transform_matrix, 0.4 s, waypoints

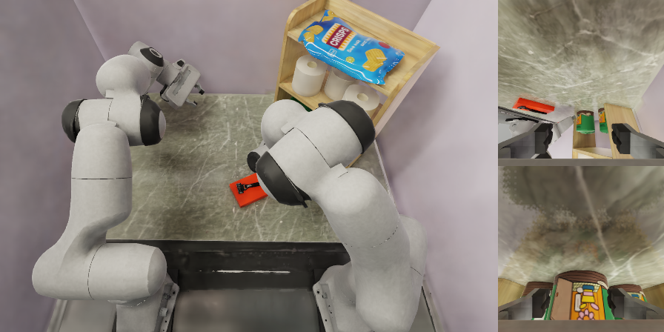R 500 -190 48, 53 -60 -60, 74 68 -2, 60. L 697 199 146, -26 -77 -58, 95 -32 0, 60. Camera -102 18 952, 51 -3 -86, -1 -100 3
right matrix: -0.417 0.735 0.534 0.500 0.427 0.677 -0.599 -0.190 -0.802 -0.022 -0.597 0.048; gripper: 0.060
left matrix: 0.187 0.946 -0.264 0.697 0.548 -0.323 -0.771 0.199 -0.815 -0.001 -0.579 0.146; gripper: 0.060

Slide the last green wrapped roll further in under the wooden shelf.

right matrix: -0.396 0.725 0.563 0.545 0.419 0.689 -0.592 -0.227 -0.817 0.002 -0.577 0.039; gripper: 0.061
left matrix: 0.187 0.946 -0.264 0.697 0.549 -0.324 -0.771 0.199 -0.815 -0.001 -0.580 0.146
